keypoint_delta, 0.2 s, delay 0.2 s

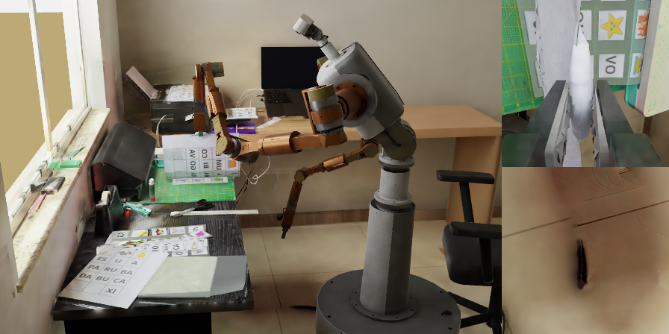R 157 1217 2454, -22 98 3, 16 0 99, 84. L -193 648 2168, -3 92 40, -7 -40 92, 8. Base. Camera 863, 0 34 94, 100 0 0

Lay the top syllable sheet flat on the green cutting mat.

R500500500500500500500500500 L504561429501499501499494517 B500500500
